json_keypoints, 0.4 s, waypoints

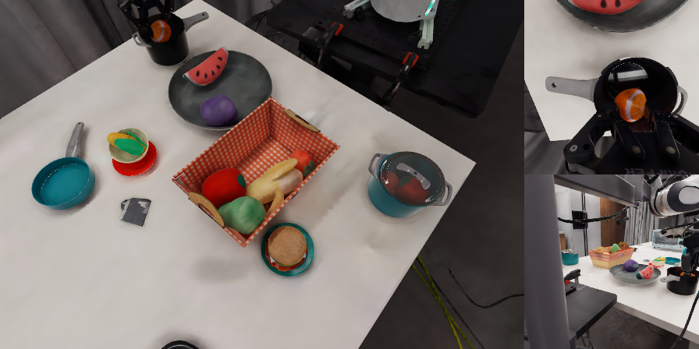R 410 -482 63, -3 0 -100, 96 -27 -3, 44. Camera 811 119 550, -37 -26 -89, -56 83 0
{"arm": {"points": [413.4, -482.9, 182.9, 379.4, -473.7, 63.8, 440.7, -491.2, 62.0]}}

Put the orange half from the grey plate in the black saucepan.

{"arm": {"points": [410.1, -479.2, 177.8, 398.3, -476.2, 57.8, 421.6, -483.0, 57.8]}}
